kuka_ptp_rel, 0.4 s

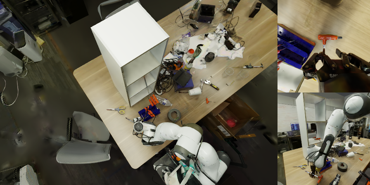R joints 14 41 10 -117 -27 156 18, 515 245 61, 2 -7 -100, -47 88 -7, 47. Camera 397 333 1627, 26 -17 -95, -55 -84 0

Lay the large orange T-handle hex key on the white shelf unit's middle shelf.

PTP_REL {A1 0.42, A2 1.86, A3 -0.49, A4 1.49, A5 -0.20, A6 0.42, A7 0.13}
